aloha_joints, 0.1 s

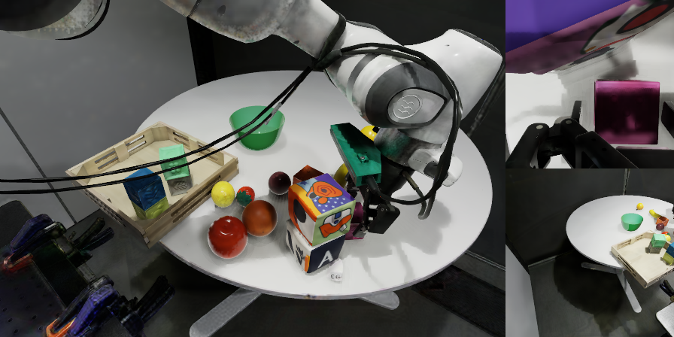R joints -20 65 -20 -62 23 109 6, 595 -357 37, -18 20 -96, 74 67 0, 78. Camera 190 -448 487, 58 50 -65, 63 -77 -3
[-0.356, 1.127, -0.345, -1.085, 0.404, 1.896, 0.109, 0.88]

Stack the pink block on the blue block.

[-0.356, 1.127, -0.345, -1.085, 0.404, 1.896, 0.109, 0.42]
